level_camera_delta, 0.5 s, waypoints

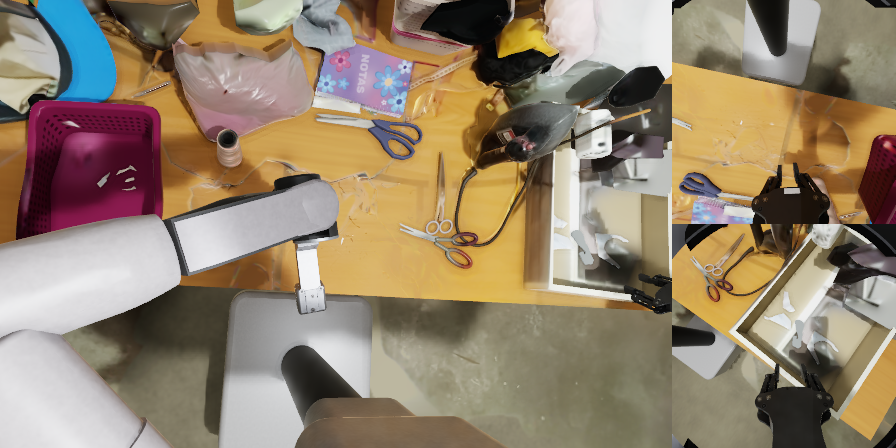R 816 717 -19, -22 91 36, 86 0 51, 39. L 80 763 114, 1 99 13, -98 3 -17, 21. Camera 862, 22 97 13, 98 -22 0

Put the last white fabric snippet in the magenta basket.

R500500500500500500499 L633544474486571506501
